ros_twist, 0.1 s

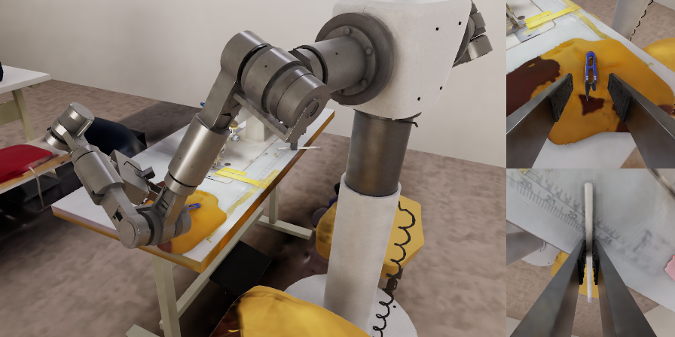R 438 -193 12, 0 1 -100, 80 -60 -1, 7. L 388 410 66, -24 -66 -71, -94 35 0, 45. Camera -407 830 655, 63 -60 -49, -69 -73 1

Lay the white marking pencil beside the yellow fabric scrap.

right_twist: {linear: {x: -0.011, y: -0.006, z: 0.023}, angular: {x: 0.00, y: 0.00, z: 0.00}}
right_gripper: {position: 0.000}
left_twist: {linear: {x: 0.000, y: 0.000, z: 0.000}, angular: {x: 0.00, y: 0.00, z: 0.00}}
left_gripper: {position: 0.044}
